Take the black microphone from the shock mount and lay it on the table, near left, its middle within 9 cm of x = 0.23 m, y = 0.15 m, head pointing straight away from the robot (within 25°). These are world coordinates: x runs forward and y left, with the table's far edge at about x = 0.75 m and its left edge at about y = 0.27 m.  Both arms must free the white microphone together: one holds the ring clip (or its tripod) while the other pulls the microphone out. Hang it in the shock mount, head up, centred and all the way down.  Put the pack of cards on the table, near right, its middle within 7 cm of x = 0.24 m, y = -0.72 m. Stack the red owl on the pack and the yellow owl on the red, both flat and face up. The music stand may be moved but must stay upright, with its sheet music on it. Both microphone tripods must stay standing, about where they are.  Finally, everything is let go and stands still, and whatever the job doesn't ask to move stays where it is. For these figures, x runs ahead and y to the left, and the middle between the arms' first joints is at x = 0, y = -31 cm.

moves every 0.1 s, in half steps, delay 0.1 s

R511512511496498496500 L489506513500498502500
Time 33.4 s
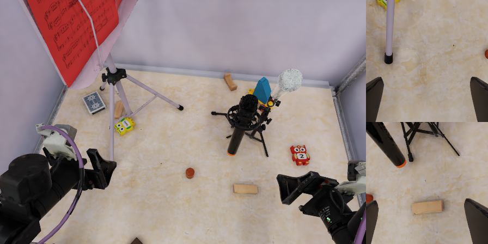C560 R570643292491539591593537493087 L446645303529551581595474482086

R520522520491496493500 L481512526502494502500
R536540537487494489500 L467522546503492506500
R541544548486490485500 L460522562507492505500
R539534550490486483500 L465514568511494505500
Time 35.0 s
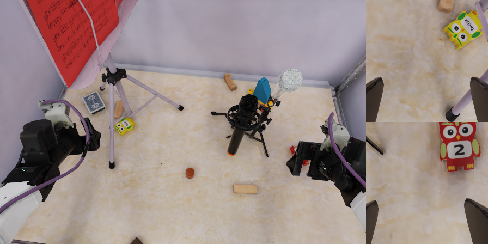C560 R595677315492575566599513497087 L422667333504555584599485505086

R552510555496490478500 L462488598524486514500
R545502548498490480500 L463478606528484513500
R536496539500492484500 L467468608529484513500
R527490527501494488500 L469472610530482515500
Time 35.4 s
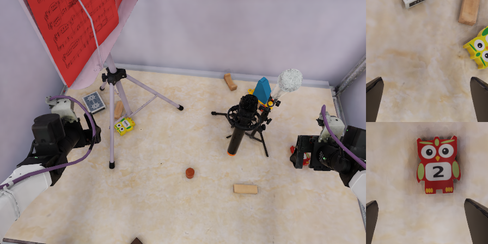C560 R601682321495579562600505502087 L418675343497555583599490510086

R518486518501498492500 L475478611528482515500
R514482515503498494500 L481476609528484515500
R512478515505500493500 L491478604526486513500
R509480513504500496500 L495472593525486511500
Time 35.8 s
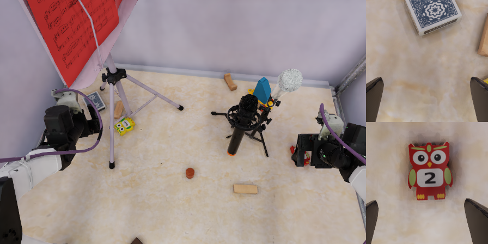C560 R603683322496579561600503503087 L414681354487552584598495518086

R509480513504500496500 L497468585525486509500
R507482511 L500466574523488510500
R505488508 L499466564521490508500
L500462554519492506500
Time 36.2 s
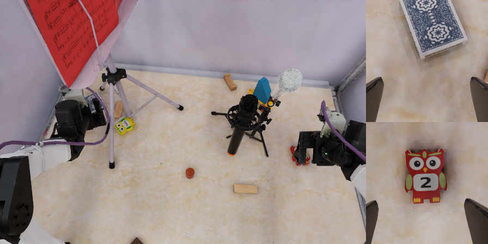C560 R604681324497578562600501503087 L413684362480549585597500523086

L501462550519494504500
L503464546519494504500
L505466546516496502500
L507470546516496502500
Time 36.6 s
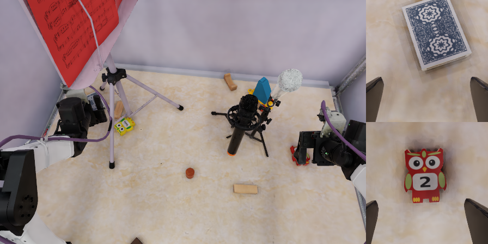C560 R604681324497579562600501504087 L412685366477547585597501525086

L507468546516496502500
L509468545516496502500
L508466539516498502500
L508462535516498502500
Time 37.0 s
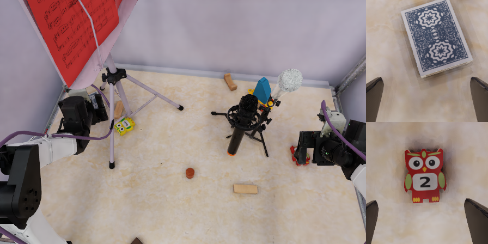C560 R604681324497579562600501504087 L412686368475546585596502527086

L507460531516498500500
L509460529514498501500
L509460529514500501500
L509462529514500501500
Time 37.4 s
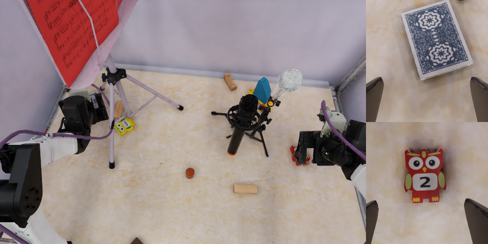C560 R604681324497579562600501504087 L411686369474545585596503527086

L509466525512500501500
L506478516508500501500
L501492506
hold
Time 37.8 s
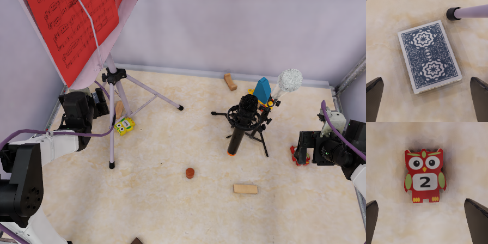C560 R604681324497579562600501504087 L413681372474540588596501527086

L498504498
L498504498
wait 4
R501514506 L499514508502496500500
R503528510500496500500 L498524518506494501500
R504544518 L495536529508492501500
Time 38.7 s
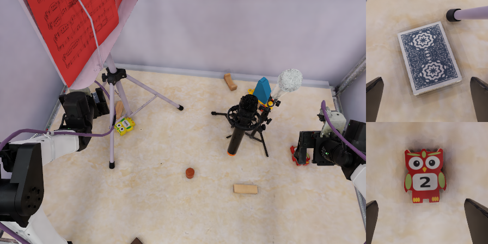C560 R604681324497579562600501504087 L412682373474540588596502528086

R504550520 L498536534508492501500
R504542518 L499518532510494501500
R502534518506496499500 L499504532512496501500
R499530514506496499500 L499500526512498499500
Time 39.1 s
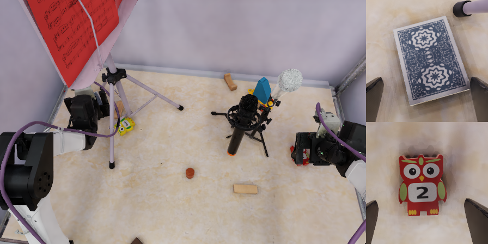C560 R605688326497580561600501504087 L411690376470539587595503531086

R497532510 L498506522508498499500
R494532505 L500506518506498499500
R492532501 L498504516
R490534497 L498502516
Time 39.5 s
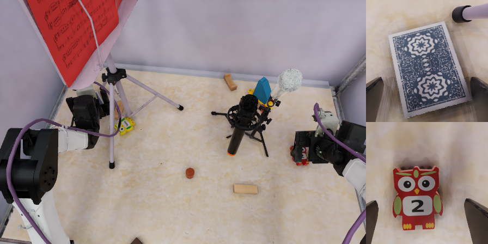C560 R606690329498578563600500504087 L411692379470537588595502531086

R490536497 L497502514
R489538495 L495506515
R491534491 L495504511
R491528489 L497498508
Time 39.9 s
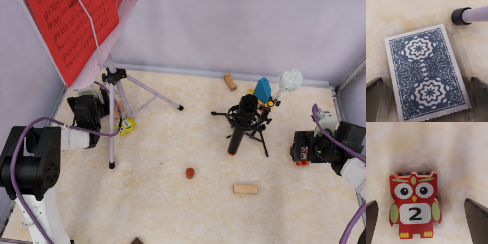C560 R607692331498578563600499504087 L411694381470536588595502532086

R491522487 L496494504
R491520487 L496492504
R489522487 L496492504
R488522485 L496492504
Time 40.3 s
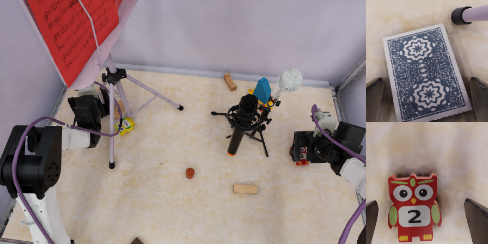C560 R607693331498577563600499504087 L411695381470536588595502532086

R491520487 L496492504
R493512493 L496494502
R496504500 L496496500
hold
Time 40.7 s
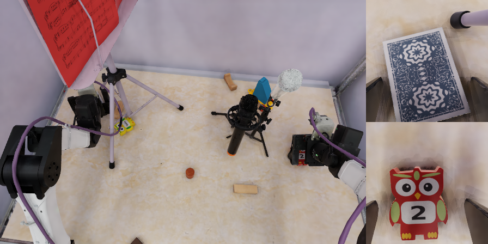C560 R606695329497578562600501505087 L411694381470535589595502532086

hold
hold
hold
hold
R500500498498500500460 L500500500500500500464
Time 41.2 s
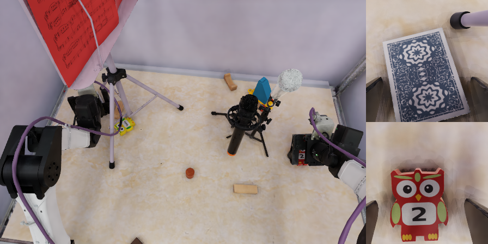C560 R606695329496578562600501505087 L411694381470535589595502532086

R500500498498500500460 L500500500500500500464
R500500498498500500463 L500500500500500500474
R500500498498500500486 L500500500500500500477
R500500498498500500486 L500500500500500500477
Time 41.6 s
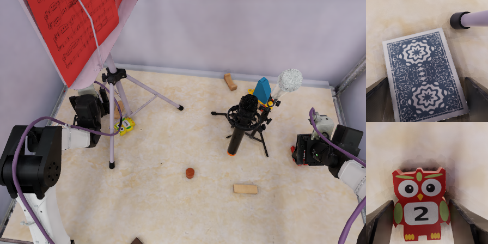C560 R606695329496578562600501505055 L411694382470535589595501532074

R500500498498500500486 L500500500500500500477
R499488494 L503484490
R499474490 L508468479
R502444480 L513440452500502500490
R503414468 L518412426500504500490
R511392469 L521402411502510500490
R518376482508500497490 L525404413506514499490
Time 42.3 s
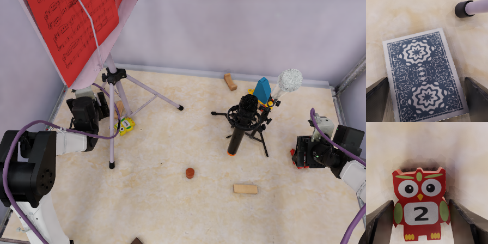C560 R604693325495581559600502506055 L411689375470537588595502532074

R525382491510500497490 L528432419504518500490
R525396489508500497490 L531464412498524500490
R523404486 L533474410494526501490
R523406486 L531474410496528502490
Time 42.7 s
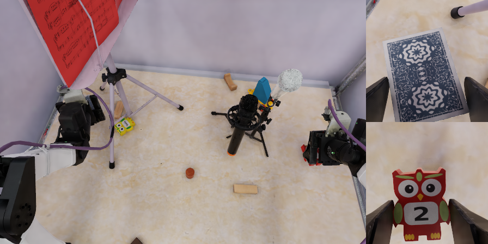C560 R608679323496580560600501505055 L413677363474533591596499528074

R521412490506498499490 L527464411498528502490
R517420492508498499490 L525462411500528502490
R512432495508498499490 L525470411498528502490
R506446495508498499490 L523474409496528502490
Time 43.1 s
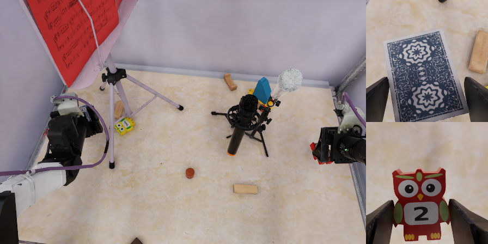C560 R611672322495580559600502505055 L416671350483532593598498518074

R502452500508498497490 L523478407494530503490
R502454504510500497490 L525486409492530503490
R505454508512500495490 L530490404492530505490
R507452509514500495490 L538496404490532505490
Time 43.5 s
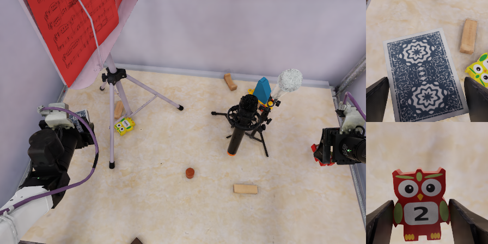C560 R611671320494582558600504506055 L417663338492529595600497509074

R507452509514500495490 L543504405488532503490
R505456510512500495490 L551508408488534503490
R505468508510500497490 L559514409486534503490
R502490504 L563524411484534504490
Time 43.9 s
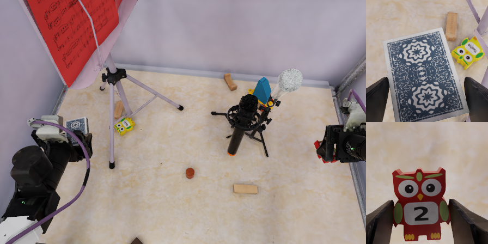C560 R611666322496579562600501506055 L421656327502526596600498499074

R500506498 L572530418484534504490
R500512498 L587534423484538504490
R500510498 L589540430484536504490
R500510498 L592542438484534504490
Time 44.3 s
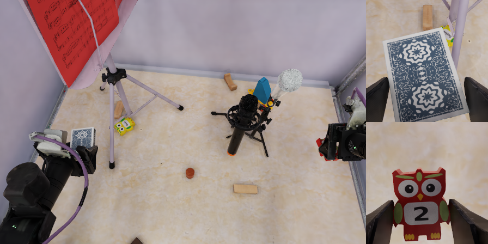C560 R612664322496578563600500506055 L431653316515526595599498485074

R500510498 L589542447484530506490
R498510498 L582542455486524505490
R498510498 L580542462488520505490
R498510498 L579538466490518505490
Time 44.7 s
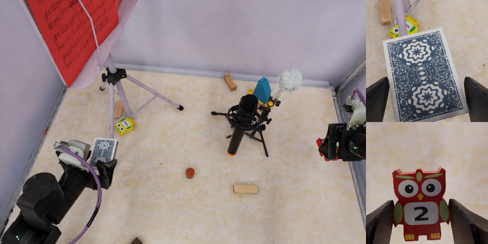C560 R612664322496578563600501506055 L446654309532529590594499467074

R498510498 L576534472492516505490
R498510498 L576532476494514505490
R500510500 L576530480496512502490
R500506500 L577522482498512500490
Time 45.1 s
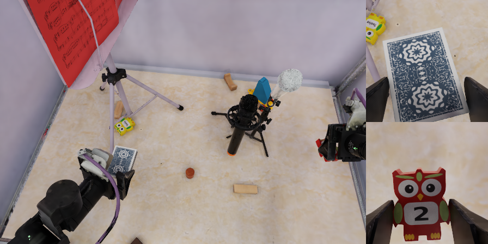C560 R612665322496578563600501506055 L459657304542532585590500456074

L579516484502514498490
L581512486504514498490
L583506487506514495490
L587506485504514496490
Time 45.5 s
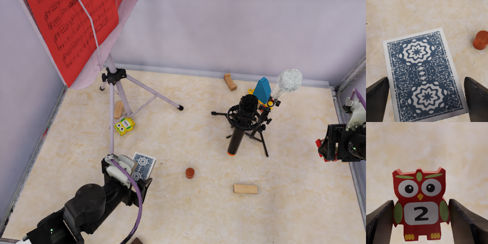C560 R612665322496578563600501506055 L472662300549536580585501447074

L589500487505514493490
L589492489507514491490
L595484490507516489490
L602478492509516487490
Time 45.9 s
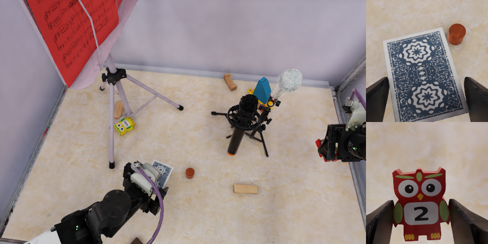C560 R612665322496578563600501506055 L484668297554539574580503440074

L600476492509516487490
L603480489507516487490
L603482487507516487490
L601482488507516487490
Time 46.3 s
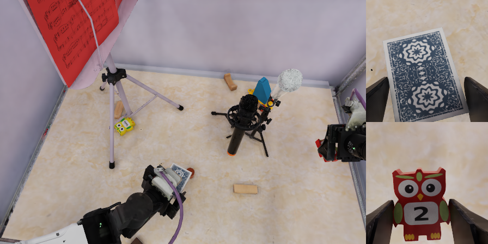C560 R612665322496578563600501506055 L497670295560539570574503433074

L601484486505518487490
L601486484505518489490
L601486484505520489490
L606490479505522489490
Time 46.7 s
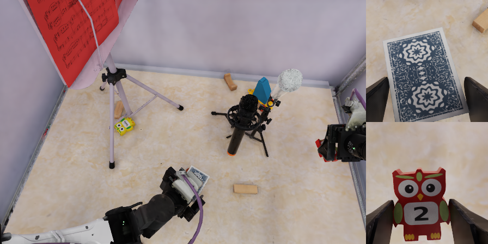C560 R612665322496578563600501506055 L510671293565538565570503428074

L606494475503524492490
L604494475503524492490
L606494471503526492490
L608494471503526492490
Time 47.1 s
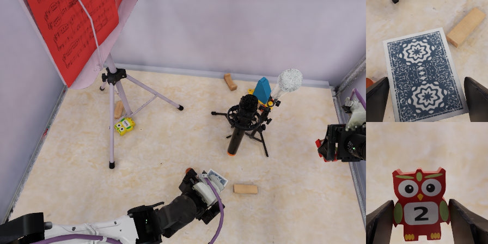C560 R612665322496578563600501506055 L524674292571538560564502423074

L603496469503526494490
L605498469506528495490
L603500467506528495490
L601500467506528495490
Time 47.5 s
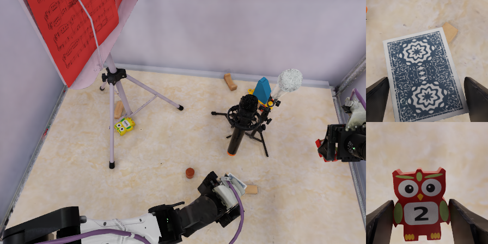C560 R612665322496578563600501506055 L538676290576537554558501418074

L603502465504528496490
L603502463504528496490
L601502463504528498490
L599508462504528500490
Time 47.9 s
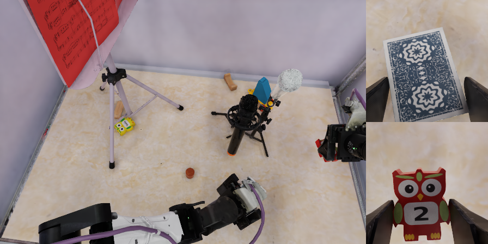C560 R612665322496578563600501506055 L552678288581536547550500414074

L596512460504530502490
L592518460502528504490
L592522458502530504490
L592524456503530506490
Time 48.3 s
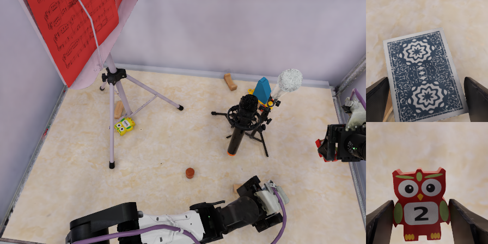C560 R612665322496578563600501506055 L566679286585533540542499409074

L588524455503530506490
L590524455503530506490
L586526453501530506490
L580524456501528506490
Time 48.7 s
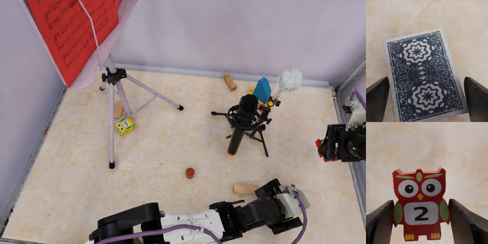C560 R612665322496578563600501506055 L580682283589533532534499406074

L564532461501524506490
L549538465503520508490
L535536470503516506490
L527534473503514506490
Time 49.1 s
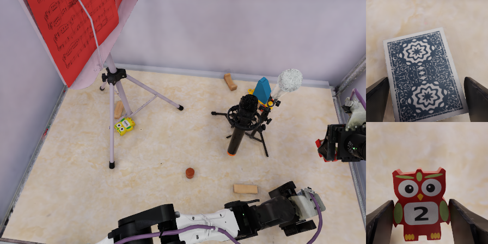C560 R612665322496578563600501506055 L590686282590534526528499404074

L521528474502514504490
L522518476502512502490
L522514476502512502490
L520510478502510502490
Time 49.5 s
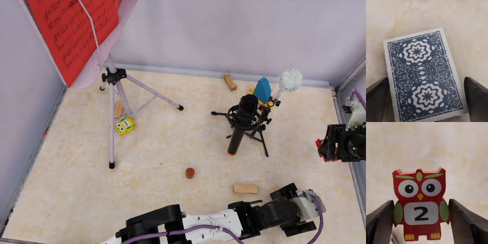C560 R612665322496578563600501506055 L592691281590535525527499404074

L520512478502510502490
L518514476502510502490
L516516476502510502490
L512512477502510502490
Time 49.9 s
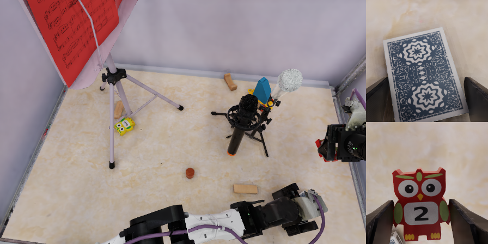C560 R612665322496578563600501506055 L594692282590535525527499404074

L509506475502510502490
L509500475502510502490
L509502475502510502490
L509502475502510502490
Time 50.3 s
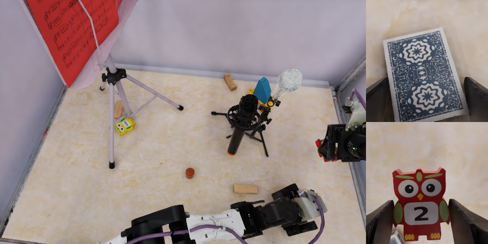C560 R612665322496578563600501506055 L594693282590536525527499404074

L508502477502510502490
L504502481502508502490
L501502492
hold
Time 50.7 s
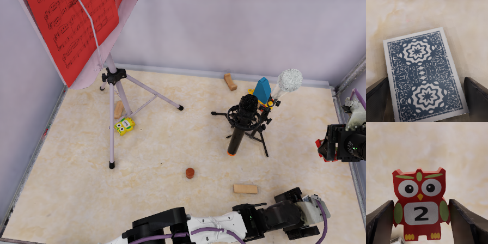C560 R612665322496578563600501506055 L595693278591536521522500403074

L498500504
L498500504
L498500504
L498500504
L498500504
L500500504
L500500504
L498500504
hold
L500500504500498498514
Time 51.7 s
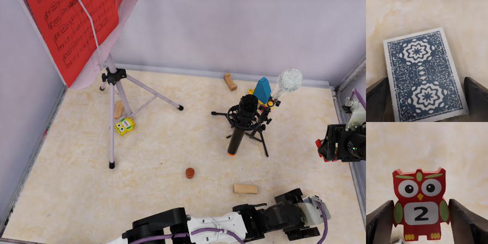C560 R612665322496578563600501506055 L595693278591536520522501402074

L500500504500498498514
L500500504500498498513
hold
hold
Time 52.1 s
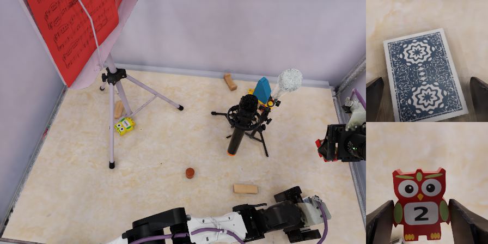C560 R612665322496578563600501506055 L596693278591536520522501402086

hold
L498504502
R497500492500506500490 L486490499
R492500485500512500490 L476476496
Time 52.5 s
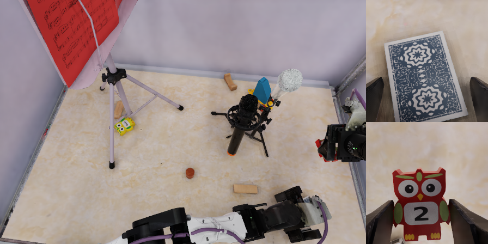C560 R612665322495578562600501506055 L596693278592535520522501402086

R487500473500522500490 L455456497
R487486467504532498490 L440426500498502498500
R487470471510534495490 L438402504
R483466476512536495490 L436392519499502488500
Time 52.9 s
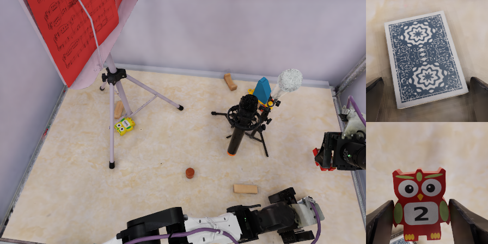C560 R610670315499581558600503497055 L590693277590538520522500402086

R485470473512540495490 L435394529498504482500
R485478471510540497490 L429412533498506482500
R485480467508542497490 L429420535498506482500
R487478467510544495490 L431418531498508480500
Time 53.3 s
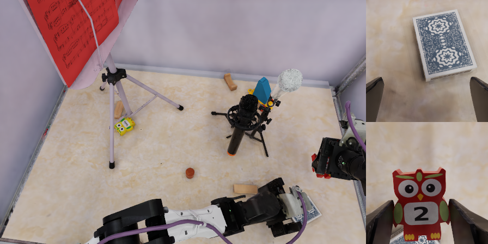C560 R606669309509581558598502483055 L580684283592535521523498403086

R487480469510544495490 L432418527498510478500
R486482465510544495490 L432412523498512476500
R488482463510546497490 L432410523498512476500
R490484463508546497490 L434414521496512476500
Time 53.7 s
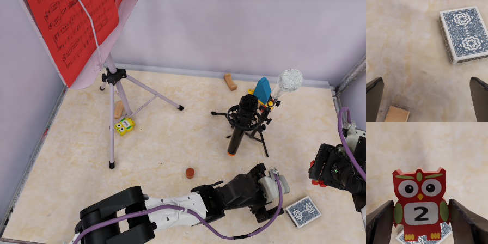C560 R602668303520580556594500466055 L569678290594529520522495403086

R488486457508546497490 L432416519496512478500
R485490451504546498490 L427420518496512478500
R485494447504546498490 L427426516496512480500
R486500445502548498490 L425428518496512478500
